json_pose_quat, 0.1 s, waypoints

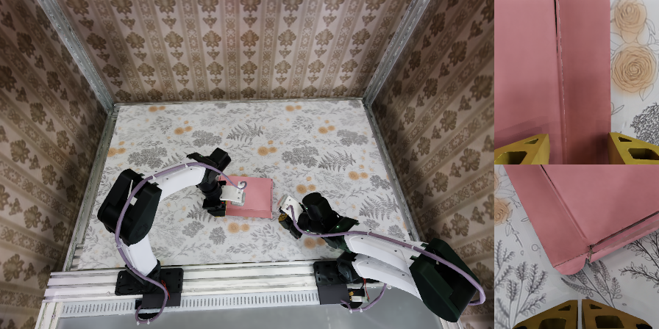R 177 -120 40, 40 60 -69, 83 -56 -1, 0. L 221 80 44, -18 -27 -95, -98 13 15, 30. Camera -146 25 935, 52 -3 -86, -5 -100 1
{"right": {"position": [0.177, -0.120, 0.040], "rotation": [0.189, -0.813, -0.430, -0.345], "gripper": 0.000}, "left": {"position": [0.221, 0.080, 0.044], "rotation": [0.159, 0.657, -0.736, 0.042], "gripper": 0.030}}

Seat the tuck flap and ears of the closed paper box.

{"right": {"position": [0.178, -0.119, 0.041], "rotation": [0.189, -0.811, -0.432, -0.347]}, "left": {"position": [0.225, 0.079, 0.041], "rotation": [0.107, 0.658, -0.741, 0.080], "gripper": 0.035}}
